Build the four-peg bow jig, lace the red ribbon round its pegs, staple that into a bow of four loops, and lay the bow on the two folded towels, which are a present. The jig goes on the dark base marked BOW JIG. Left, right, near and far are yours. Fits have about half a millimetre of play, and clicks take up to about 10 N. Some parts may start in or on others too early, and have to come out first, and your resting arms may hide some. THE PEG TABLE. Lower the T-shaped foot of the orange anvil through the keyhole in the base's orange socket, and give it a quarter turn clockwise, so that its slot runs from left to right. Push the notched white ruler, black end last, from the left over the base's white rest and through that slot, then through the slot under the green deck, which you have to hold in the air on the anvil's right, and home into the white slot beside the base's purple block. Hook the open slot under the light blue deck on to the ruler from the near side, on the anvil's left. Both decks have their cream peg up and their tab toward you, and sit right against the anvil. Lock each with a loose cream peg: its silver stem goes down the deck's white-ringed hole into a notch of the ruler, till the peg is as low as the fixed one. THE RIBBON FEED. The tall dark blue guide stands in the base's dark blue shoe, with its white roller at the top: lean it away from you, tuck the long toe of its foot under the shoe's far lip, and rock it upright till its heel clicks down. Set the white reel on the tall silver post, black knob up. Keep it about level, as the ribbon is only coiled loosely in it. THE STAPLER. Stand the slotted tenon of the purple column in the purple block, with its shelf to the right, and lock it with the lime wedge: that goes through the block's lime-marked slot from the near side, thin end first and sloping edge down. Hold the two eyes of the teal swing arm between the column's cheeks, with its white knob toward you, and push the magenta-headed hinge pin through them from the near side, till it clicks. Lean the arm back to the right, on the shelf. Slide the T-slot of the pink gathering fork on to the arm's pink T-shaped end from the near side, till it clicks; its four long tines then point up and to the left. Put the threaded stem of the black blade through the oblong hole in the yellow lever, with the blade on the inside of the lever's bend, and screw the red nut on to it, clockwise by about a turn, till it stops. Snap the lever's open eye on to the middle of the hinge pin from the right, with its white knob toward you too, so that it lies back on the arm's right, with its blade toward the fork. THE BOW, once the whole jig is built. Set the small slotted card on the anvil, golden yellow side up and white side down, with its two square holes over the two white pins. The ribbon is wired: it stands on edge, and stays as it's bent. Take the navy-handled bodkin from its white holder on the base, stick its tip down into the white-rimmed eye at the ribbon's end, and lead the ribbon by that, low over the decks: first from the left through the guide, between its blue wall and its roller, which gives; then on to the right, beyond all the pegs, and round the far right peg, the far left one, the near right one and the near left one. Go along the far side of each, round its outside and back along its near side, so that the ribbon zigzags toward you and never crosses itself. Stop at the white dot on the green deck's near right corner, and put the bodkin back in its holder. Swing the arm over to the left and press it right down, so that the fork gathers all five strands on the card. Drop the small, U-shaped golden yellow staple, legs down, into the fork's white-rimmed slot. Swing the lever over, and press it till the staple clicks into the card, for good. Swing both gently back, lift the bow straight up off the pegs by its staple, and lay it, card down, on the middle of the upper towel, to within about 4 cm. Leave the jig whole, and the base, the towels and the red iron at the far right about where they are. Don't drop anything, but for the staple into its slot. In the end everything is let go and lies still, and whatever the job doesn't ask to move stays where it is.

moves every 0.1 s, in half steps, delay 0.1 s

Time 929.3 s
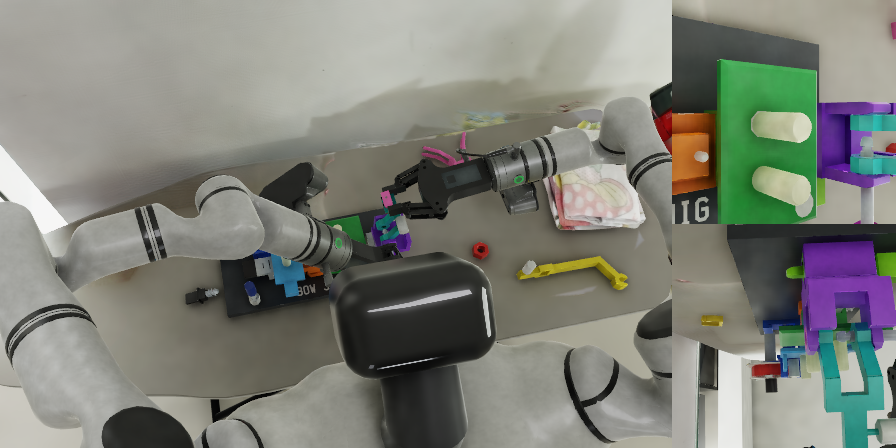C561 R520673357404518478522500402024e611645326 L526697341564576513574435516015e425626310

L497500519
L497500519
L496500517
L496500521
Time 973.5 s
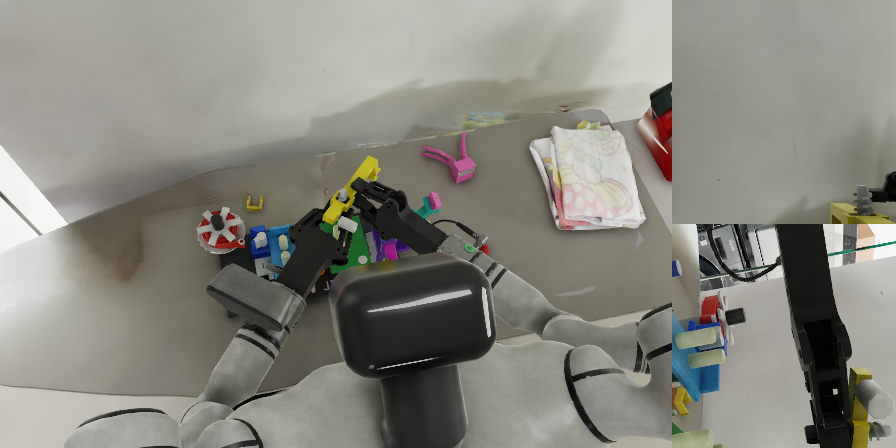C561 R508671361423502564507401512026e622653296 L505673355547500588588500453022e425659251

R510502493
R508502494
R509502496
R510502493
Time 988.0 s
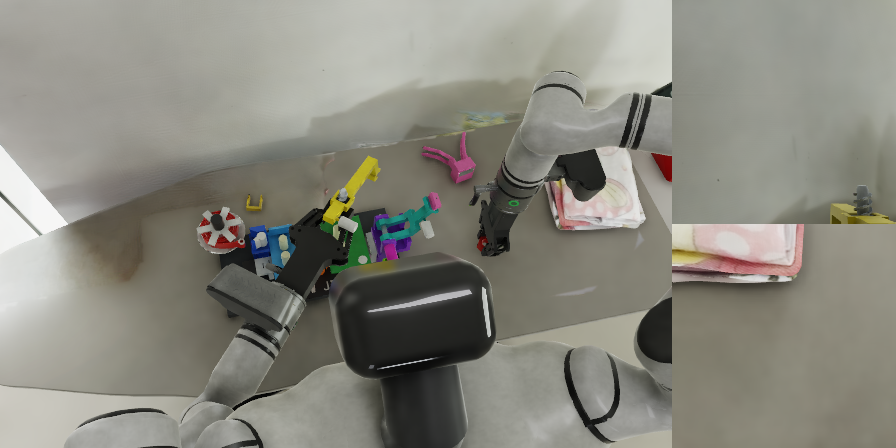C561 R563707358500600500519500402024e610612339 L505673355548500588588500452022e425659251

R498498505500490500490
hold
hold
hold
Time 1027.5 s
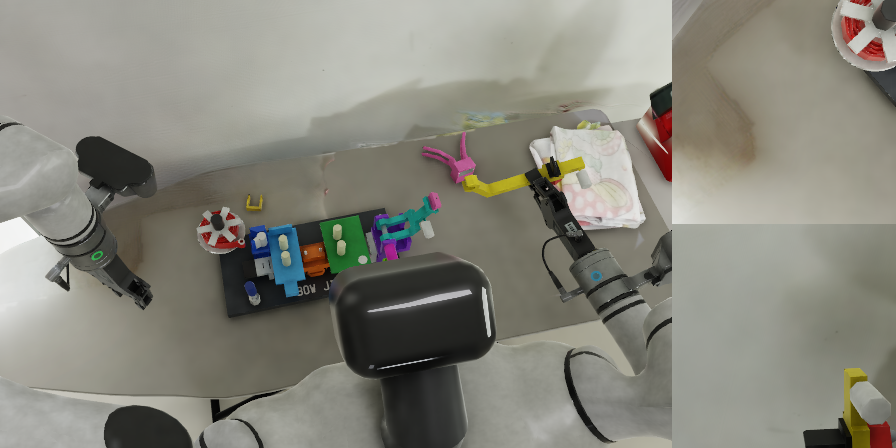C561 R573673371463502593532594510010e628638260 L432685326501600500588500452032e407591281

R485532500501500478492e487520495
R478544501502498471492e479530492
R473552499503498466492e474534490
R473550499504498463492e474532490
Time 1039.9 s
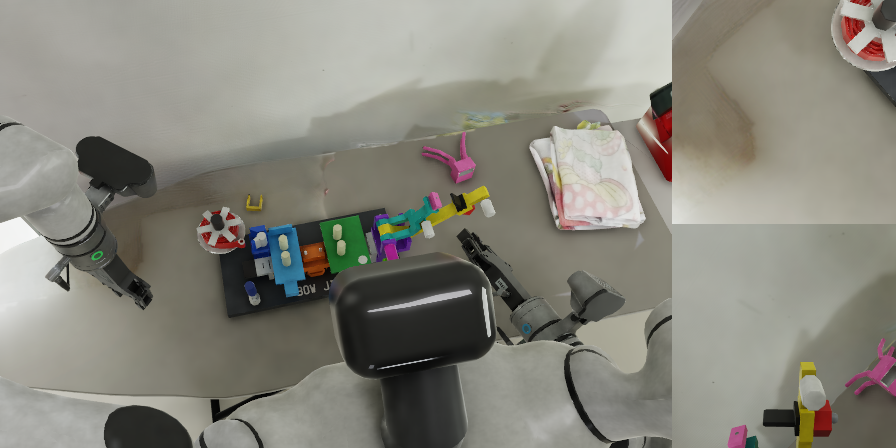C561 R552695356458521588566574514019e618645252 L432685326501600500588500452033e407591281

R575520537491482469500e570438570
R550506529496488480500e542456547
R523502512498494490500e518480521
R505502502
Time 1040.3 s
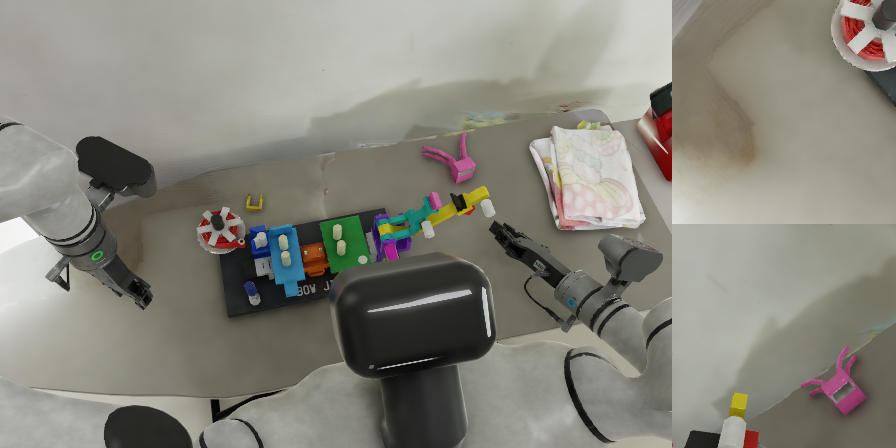C561 R567699362453536580578560519019e632634264 L432685326501600500588500452033e407591281

hold
hold
hold
R500502504499498498500e503500507
R499510513496494495500e509498525
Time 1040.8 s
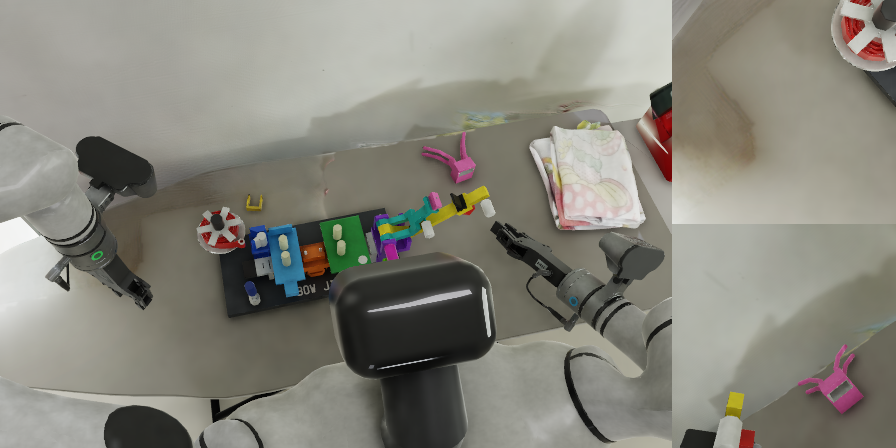C561 R567700363452537580578560519019e632633266 L432685326501600500588500452033e407591281

R499520527490490491500e515494546
R500524539485486487500e522488565
R499518548482482484500e522480582
R497508554480482480500e520470592
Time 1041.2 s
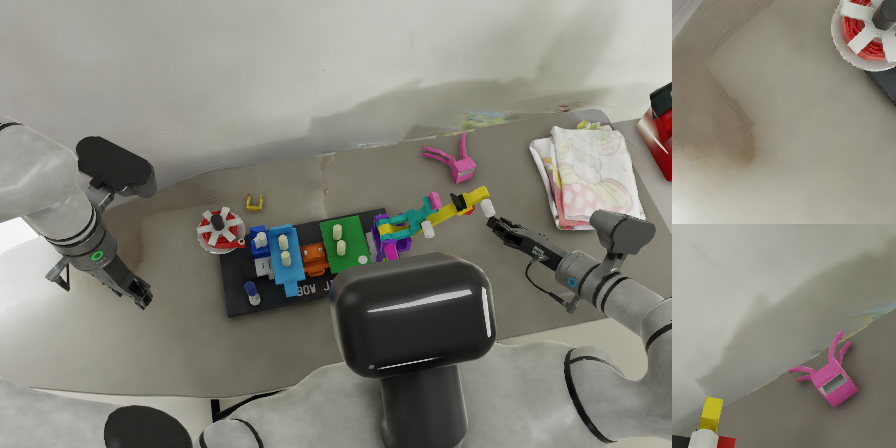C561 R567704368449547572580556520019e635631275 L432685326501600500588500452033e407591281

R497494558483480477500e513464595
R491480554484480479500e509456596
R490466552486486482500e501452587
R488458542490486482500e495454574
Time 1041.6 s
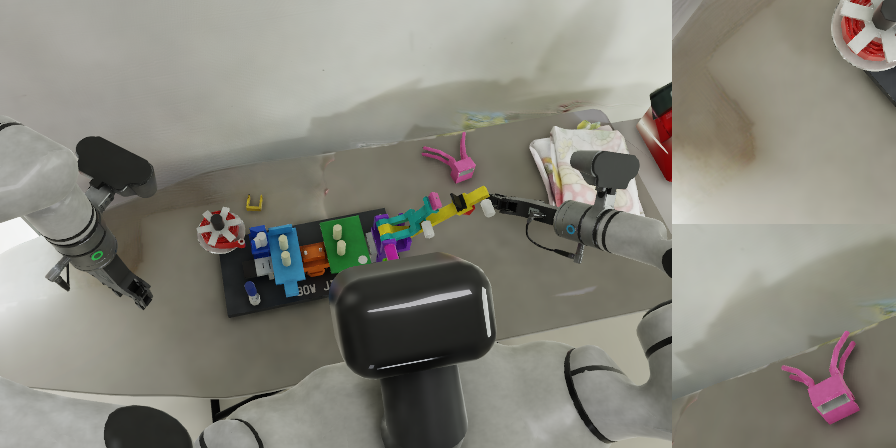C561 R566702379449563558585547523019e638624293 L432685326501600500588500452033e407591281

R489458531492488482500e493458560
R490462522493492488500e493466544
R492476512497494493500e494478527
R499490507e498492510
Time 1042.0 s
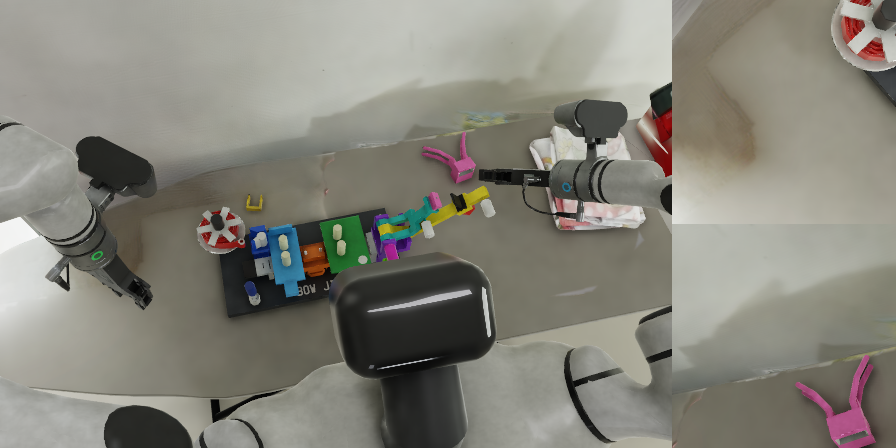C561 R564695384451571551587541527019e637617304 L432685326501600500588500452033e407591281

hold
hold
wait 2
R498504501499500498500e498500505
R497510503495496493500e492502521
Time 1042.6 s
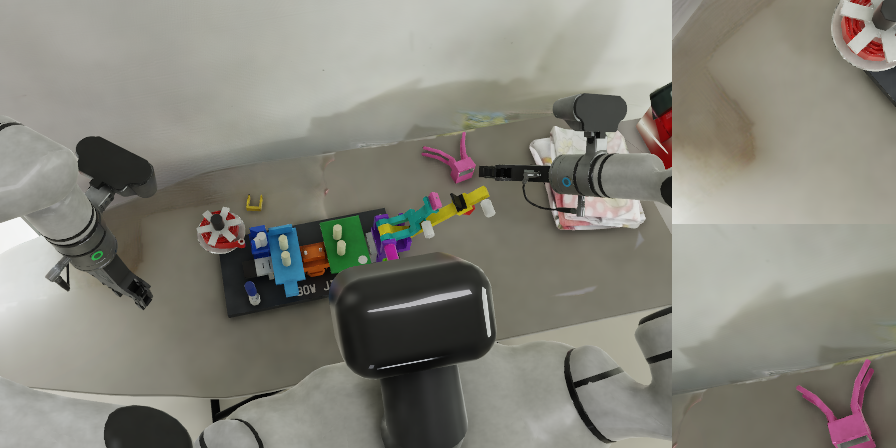C561 R564694385452572551588540527019e636616305 L432685326501600500588500452033e407591281

R494520507490492487500e483502542
R490522511485490480500e473500559
R486520513484486474500e464496572
R486510513484484472500e454490579
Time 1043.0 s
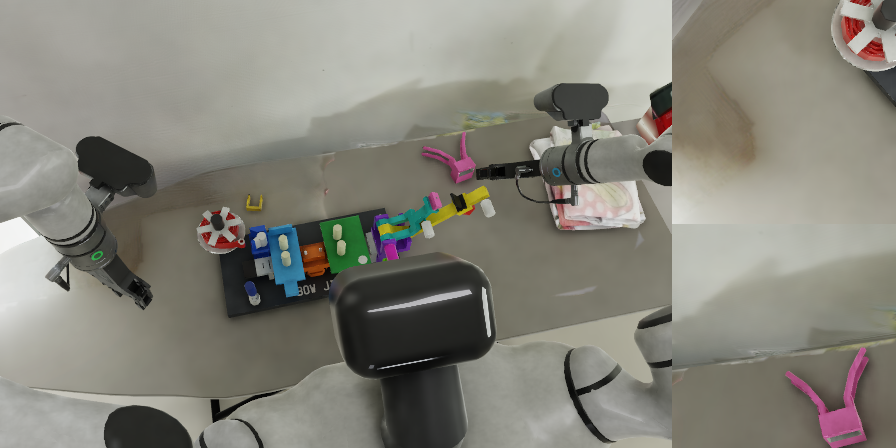C561 R564698386457579543590533528019e633616312 L432685326501600500588500452033e407591281

R487502510483484470500e445484580
R488488507484486468500e439478576
R489478505486486467500e434472570
R493470503489488470500e437470560
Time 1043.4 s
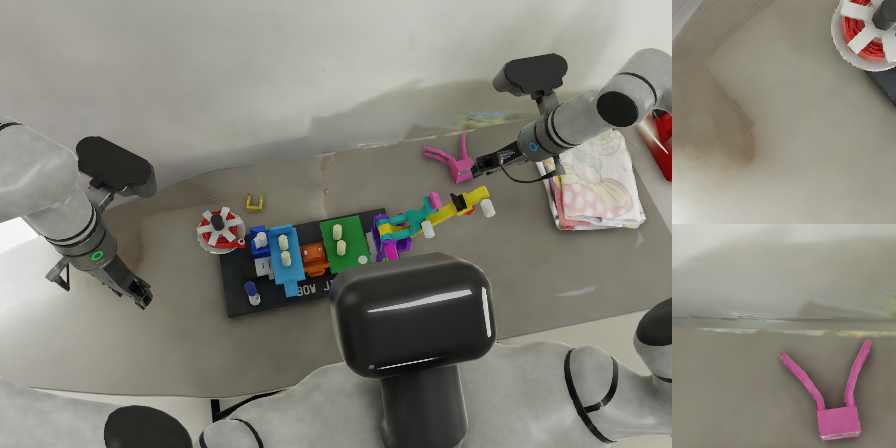C561 R563699388473592529593517534019e623613328 L432685326501600500588500452033e407591281

R494466501491490474500e444470546
R495468498493494479500e453476533
R495478498497496488500e473484518
R499492498e490494507
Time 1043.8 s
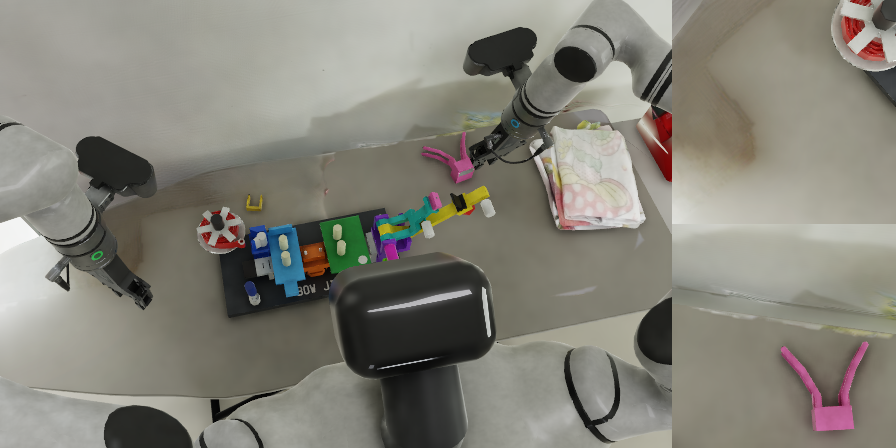C561 R562693389489597521592502539019e612608338 L432685326501600500588500452033e407591281

hold
hold
hold
hold
R499512507500500500528
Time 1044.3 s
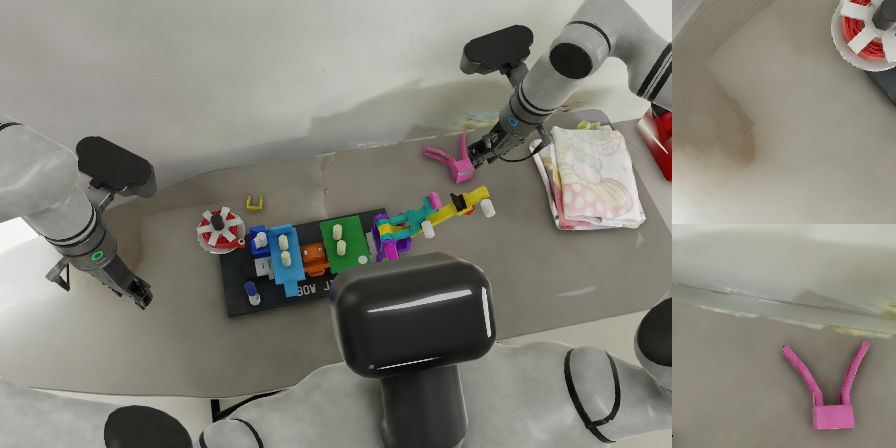C561 R561692388491597521592500540019e611607339 L432685326501600500588500452033e407591281

R497522512500500500528
R491526515500500500519
R491524515
R489524516
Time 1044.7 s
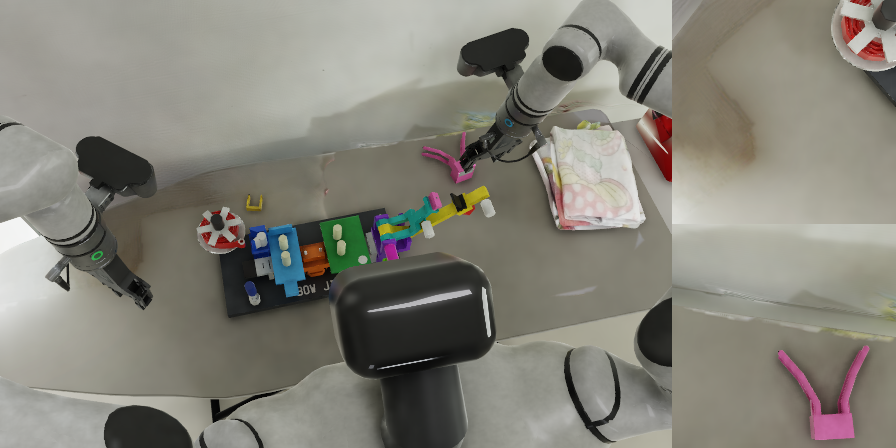C561 R561696391491597521592500539047e609610340 L432685326501600500588500452033e407591281

R489524514
R488522512
R490520511
R493516509
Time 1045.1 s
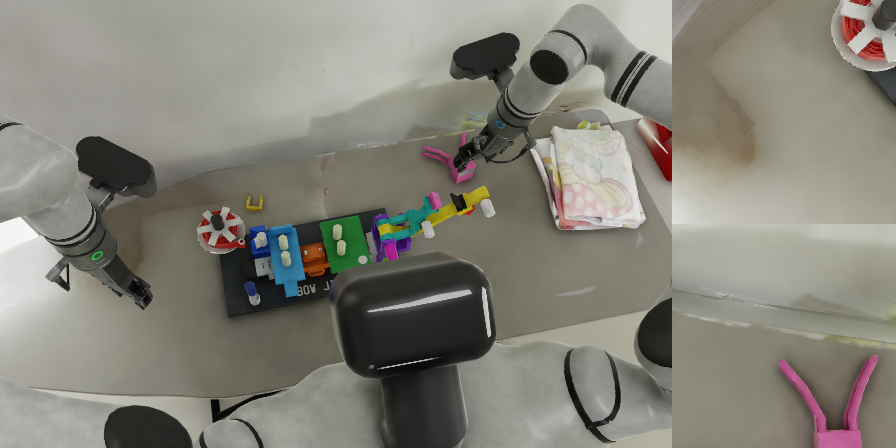C561 R560700393491597521592500539047e606612341 L432685326501600500588500452033e407591281

R492514508
R494514507
R493514505
R495514504
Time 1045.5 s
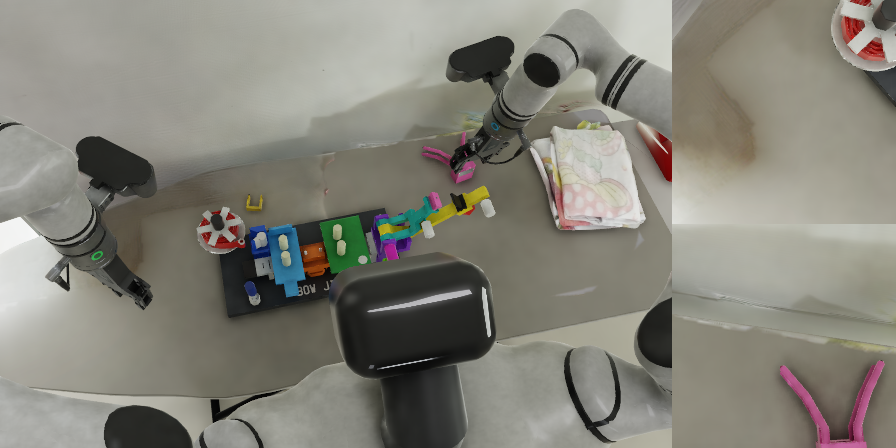C561 R559703395491597521592500540047e605614342 L432685326501600500588500452033e407591281

R495514504
R497512503
R497510503
R497510503
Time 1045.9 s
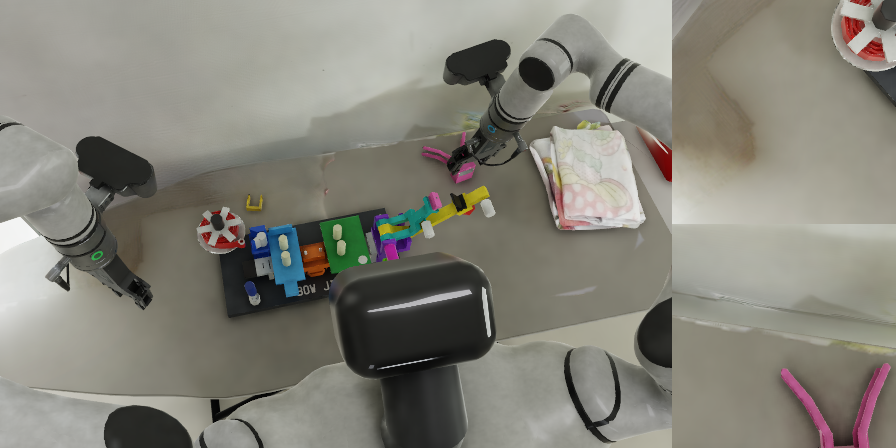C561 R559706396491597521592500540047e604616342 L432685326501600500588500452033e407591281

R499512503
R498512501
R498512501
R498510501
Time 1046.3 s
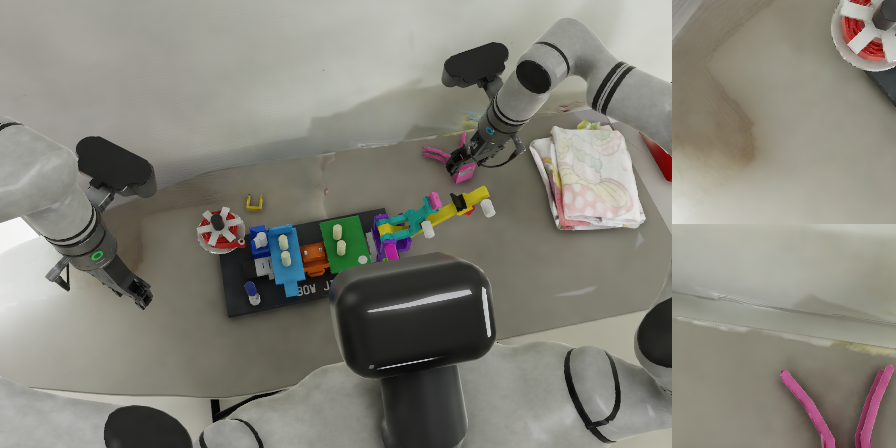C561 R559707396491597521592500540047e603617343 L432685326501600500588500452033e407591281

R499510503
R499512503
R498512501
R498512501
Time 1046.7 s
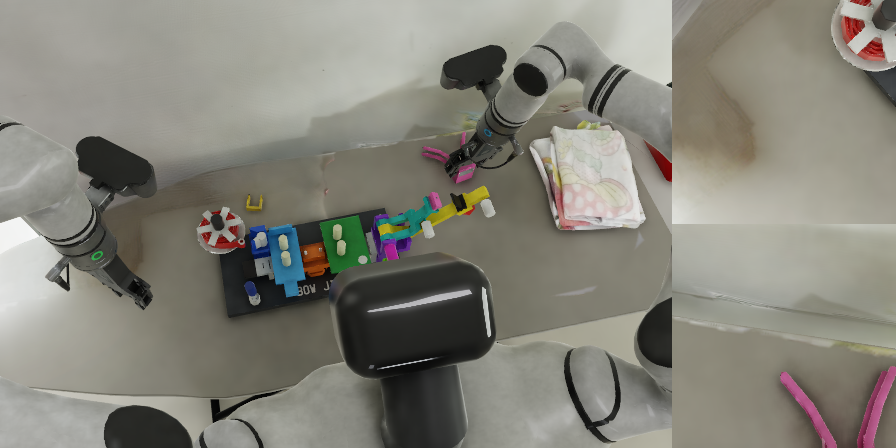C561 R558709397491597521592500540047e602618343 L432685326501600500588500452033e407591281

R498508501
R500504500
hold
R500502500500500500460
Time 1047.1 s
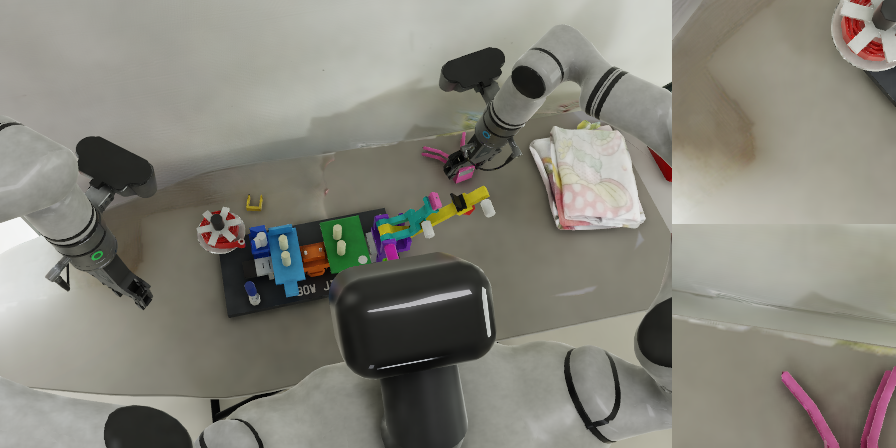C561 R558710397491597521592500540047e602619343 L432685326501600500588500452033e407591281

R500502500500500500460
R500502500500498500466
R500502500500498500469
R499502498498500501469
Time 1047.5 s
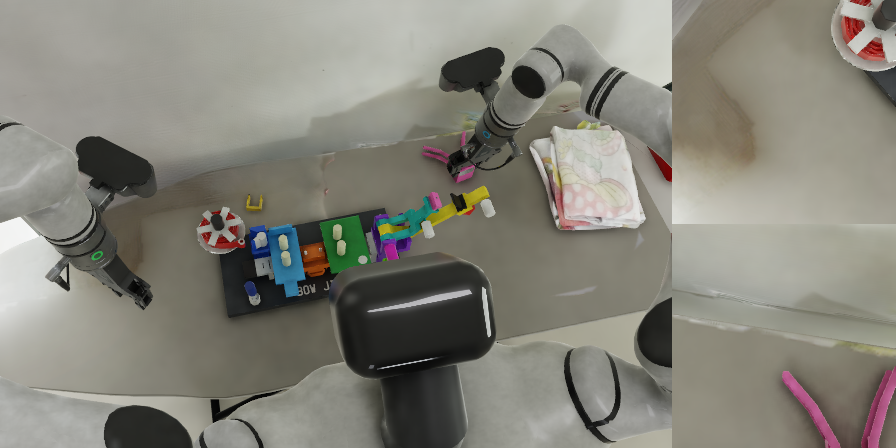C561 R558710397491597521591500540033e602619343 L432685326501600500588500452033e407591281

R499502498498500501469
hold
hold
hold
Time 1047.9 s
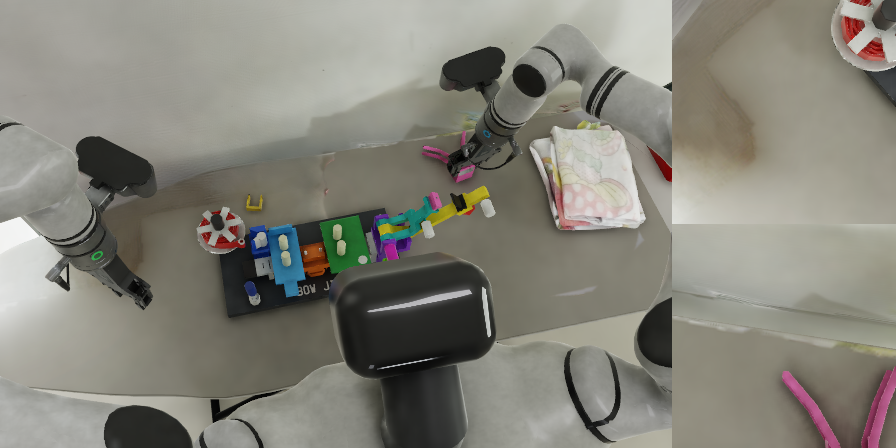C561 R558710397491597521592500540033e602619343 L432685326501600500588500452033e407591281

hold
R499490498
R498478496
R499468498
R497464503
R499466503
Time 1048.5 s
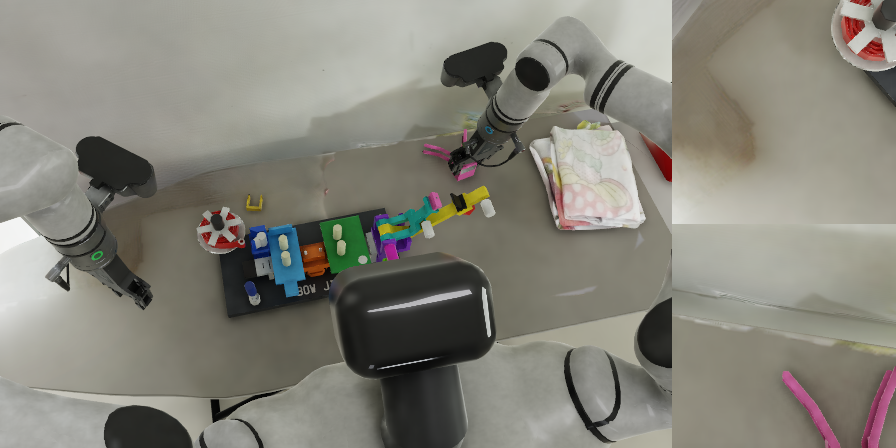C561 R558707396491598520592501540033e603617343 L432685326501600500588500452033e407591281

R495466498503494501490
R495468493503492503490
R497468493503492503490
R501470493502494504490
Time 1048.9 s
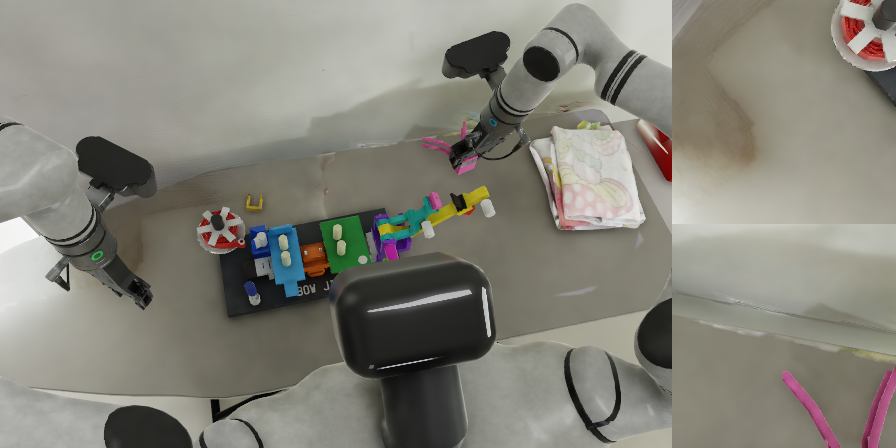C561 R557701396489597521590501543033e604614342 L432685326501600500588500452033e407591281

R499468494502492504490
R499470494502492504490
R499470492502492504490
R499476494503494501490
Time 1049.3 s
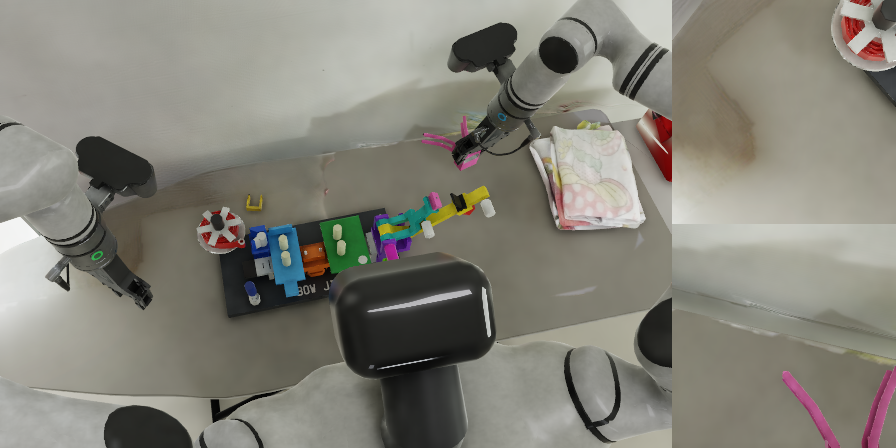C561 R557695394485597521587503549033e608611341 L432685326501600500588500452033e407591281

R499478492503492503490
R497476488502488506490
R497472488503488507490
R496472486503488507490
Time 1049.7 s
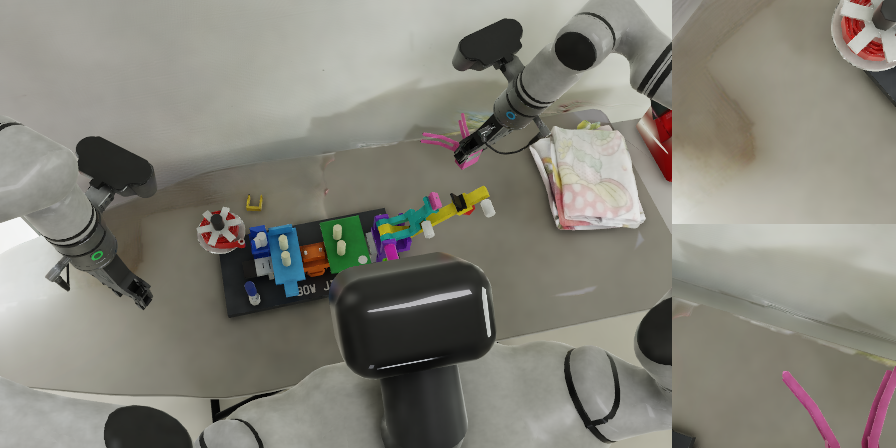C561 R556691391481596521584505555033e611609339 L432685326501600500588500452033e407591281

R496474486504488505490
R498480490503492503490
R495478489502490506490
R494476485503486507490
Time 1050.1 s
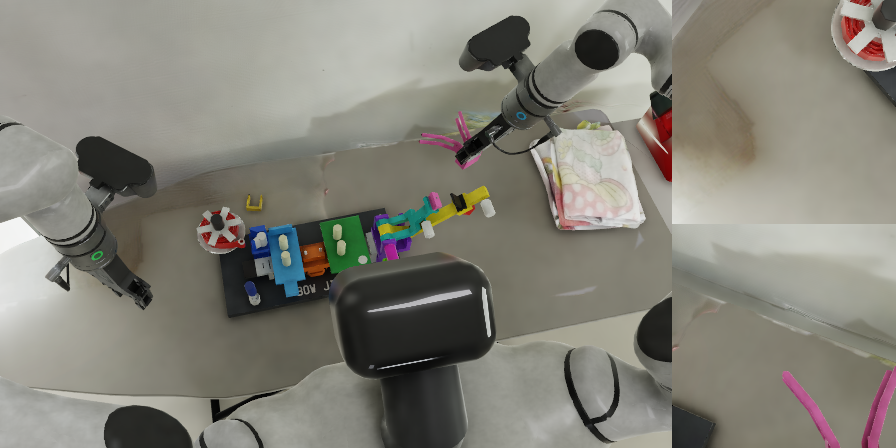C561 R555686388476595521579507561033e615607336 L432685326501600500588500452033e407591281

R494474485506484508490
R495476485505484507490
R498480486502488506490
R495480485503488507490
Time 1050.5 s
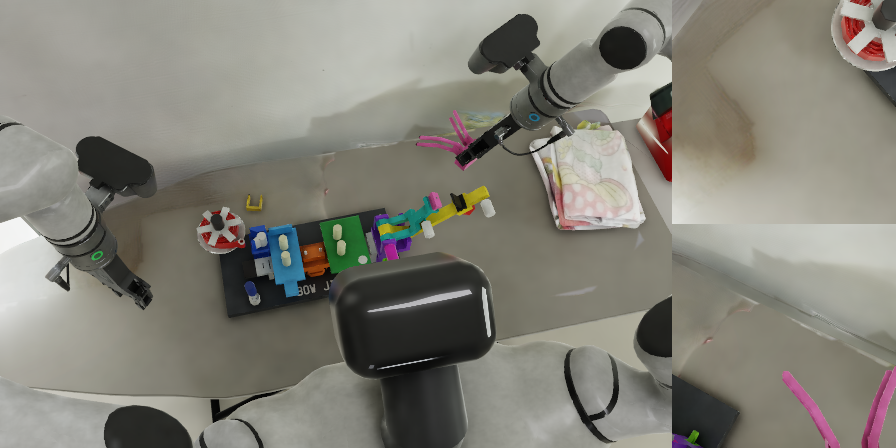C561 R554682385470593521572508569033e618606333 L432685326501600500588500452033e407591281

R494478481503486507490
R494478481505484507490
R494478481506482508490
R497486488502490506490
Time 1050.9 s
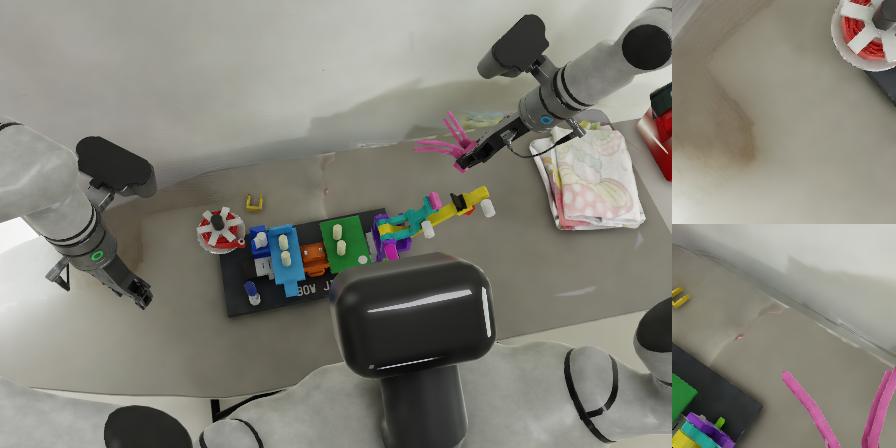C561 R552678381463591519564510576033e622605329 L432685326501600500588500452033e407591281

R497488488502490506490
R494482481503484507490
R494482476504482509490
R495484478503484507490
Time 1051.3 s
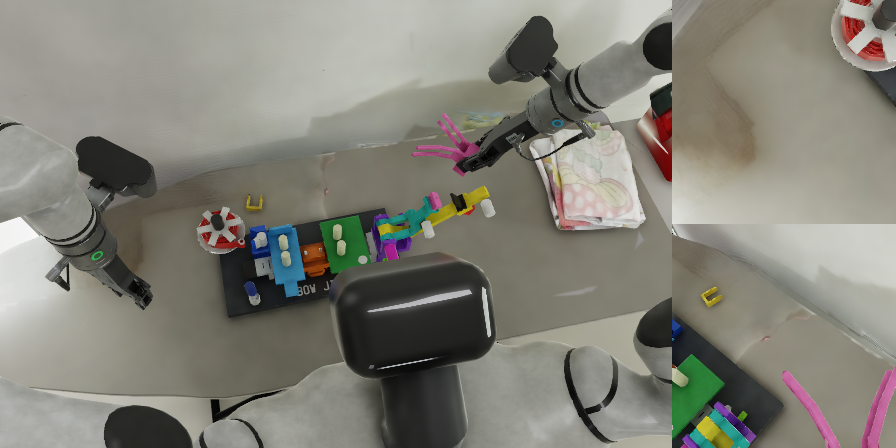C561 R551675378457588517555511583033e624606326 L432685326501600500588500452033e407591281

R495486478503484507490
R492484477506482508490
R493486475504480509490
R496488480503484507490
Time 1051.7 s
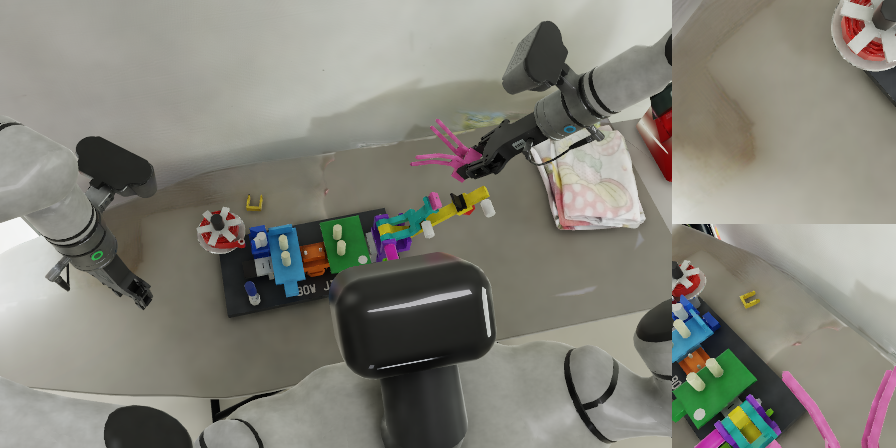C561 R549672373448585513541511590033e627607323 L432685326501600500588500452033e407591281

R495490478503486507490
R491488474504480509490
R492490471504478509490
R494492481503486507490
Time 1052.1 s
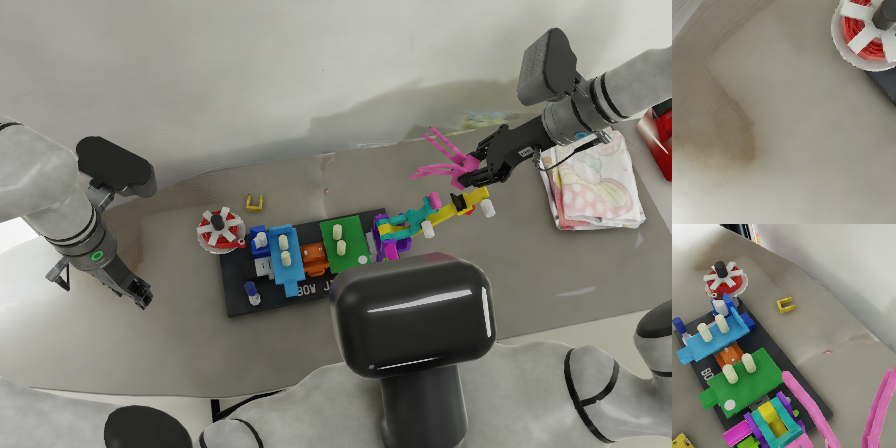C561 R548670368442581508528510595033e629609320 L432685326501600500588500452033e407591281

R494494481503486507490
R491494475504480509490
R492494471503478512490
R494496481501486508490
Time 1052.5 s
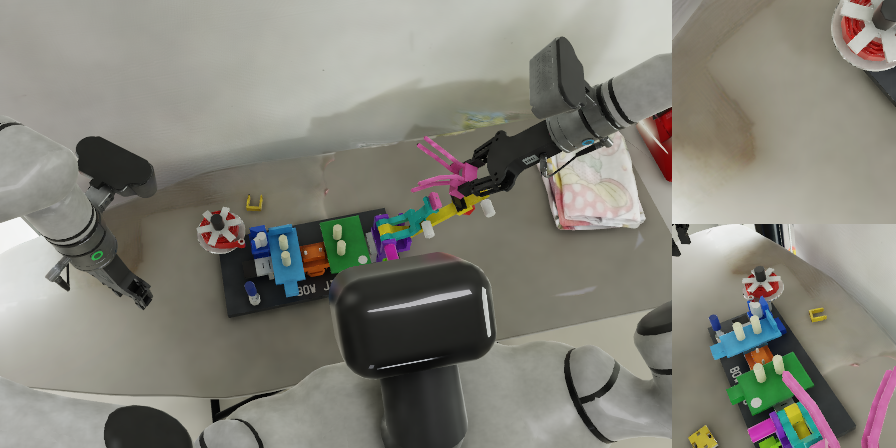C561 R547668363437577503515509598033e630612319 L432685326501600500588500452033e407591281

R494498481503486507490
R492498477506480508490
R491502474504480509490
R491500480503486507490
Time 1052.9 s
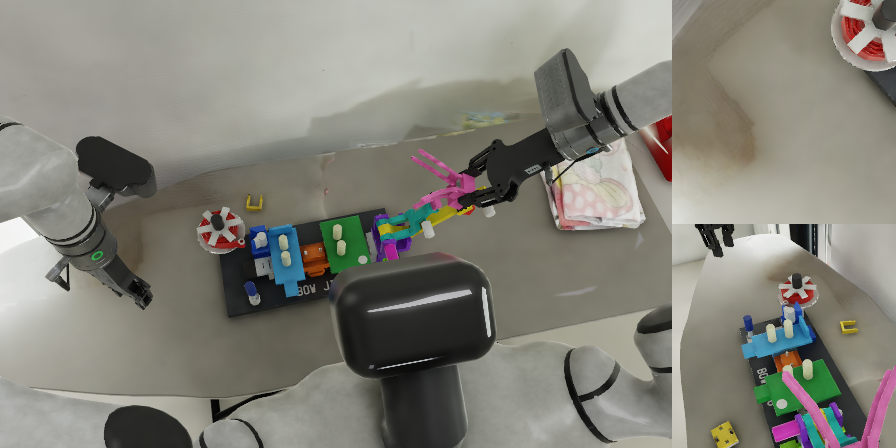C561 R546668360433574498504507600033e630616318 L432685326501600500588500452033e407591281

R495502483502488506490
R495504485502488506490
R495506485502488506490
R494506485502488506490
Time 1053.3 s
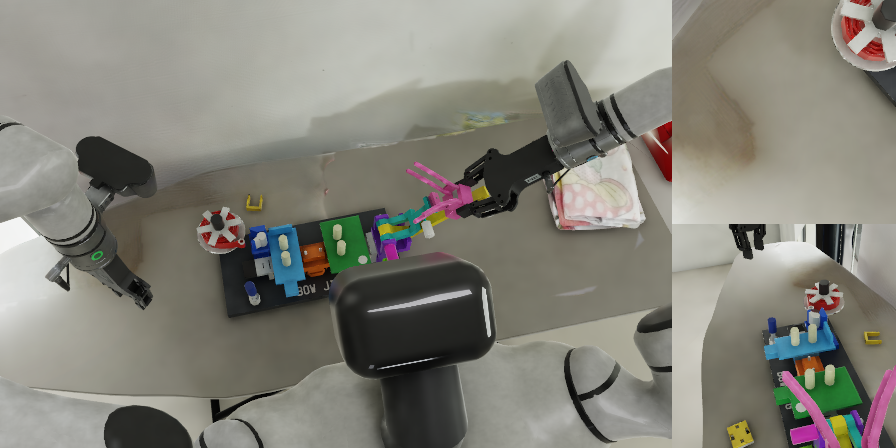C561 R544669356430571493494505600033e630619318 L432685326501600500588500452033e407591281

R494504487502490506490
R494504487502492506490
R497504488502492504490
R498504494501494502490
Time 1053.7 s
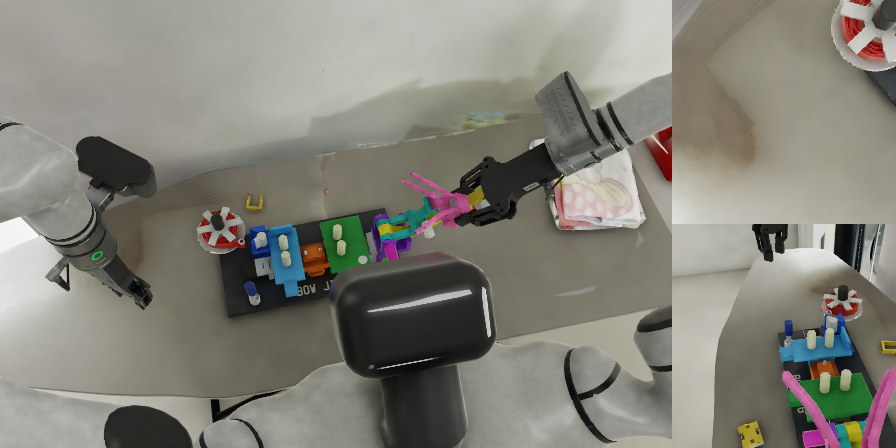C561 R543671353428569488487503599033e630622318 L432685326501600500588500452033e407591281

R496506500501494502490
R496508502501494502490
R496506502501494502490
R496506500502494504490
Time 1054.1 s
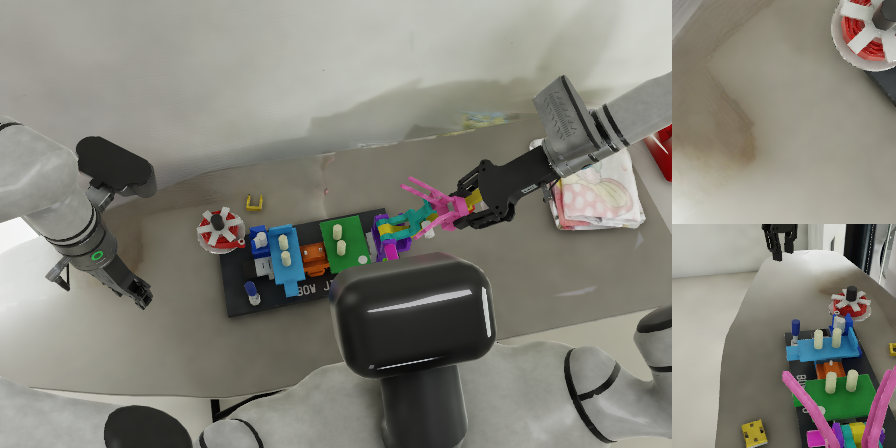C561 R543672353428568486484502599033e629623319 L432685326501600500588500452033e407591281

R496508500502494504490
R496508500
R496506502503496501490
R496506502503494501490
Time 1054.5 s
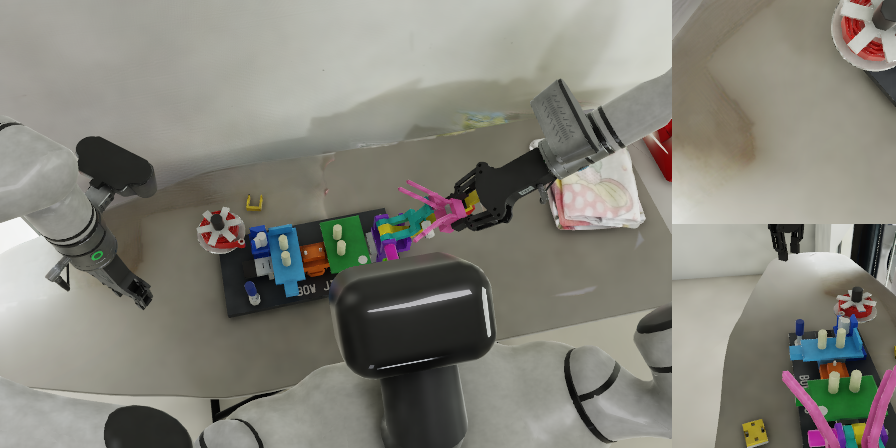C561 R542674353427567484480501598033e627625320 L432685326501600500588500452033e407591281

R496508502
R496504500501496502490
hold
hold
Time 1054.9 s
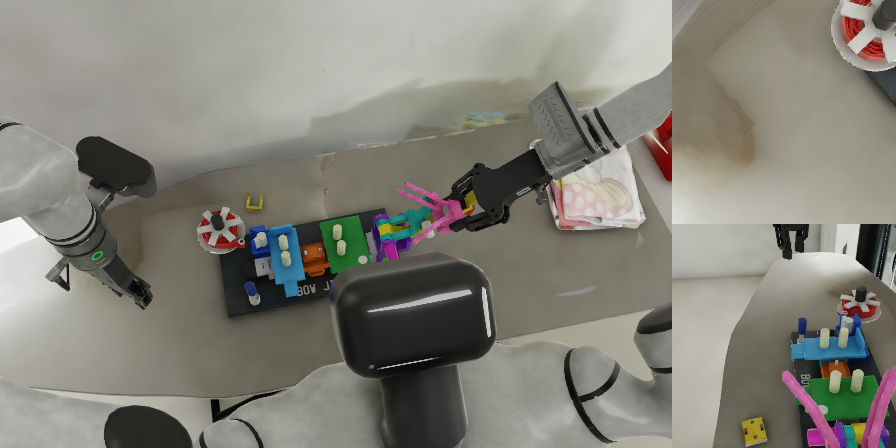C561 R542675353427566483478501598033e627626321 L432685326501600500588500452033e407591281

hold
hold
R500500500
hold
R499502503
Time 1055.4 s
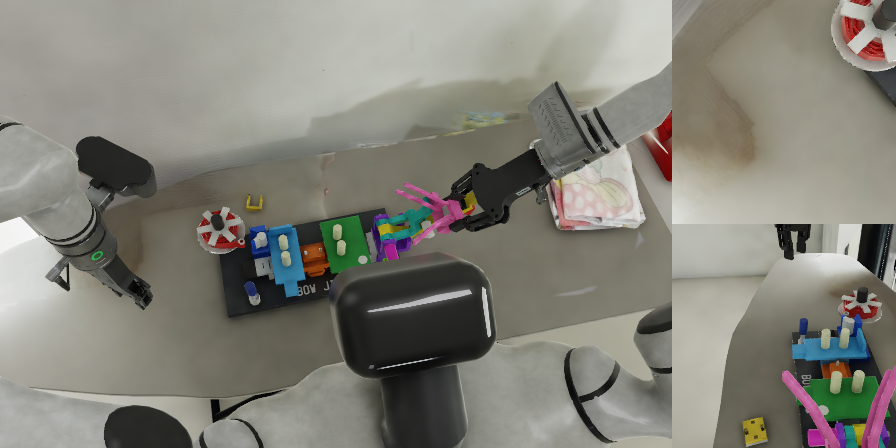C561 R542675353427566483478500597033e626627321 L432685326501600500588500452033e407591281

R498502505
R499500507
R500500509
R500500509
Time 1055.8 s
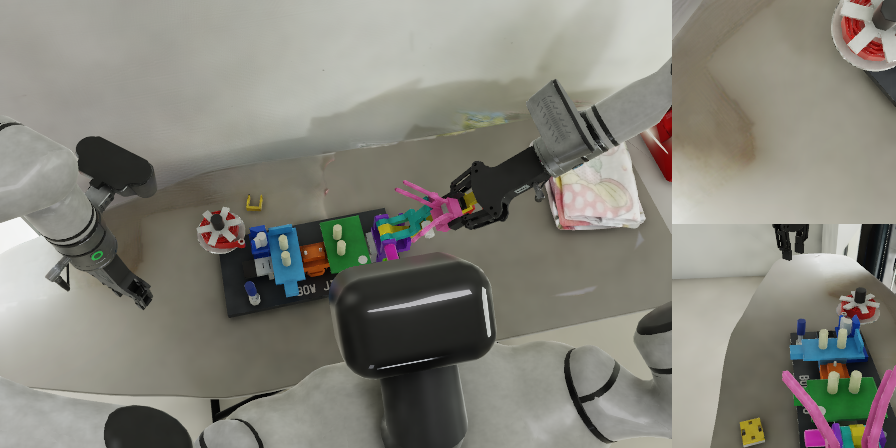C561 R542675354427566483478500597033e626627322 L432685326501600500588500452033e407591281

R500502509500498500490
R498502505
R498500505500498500490
R499500507500496500490
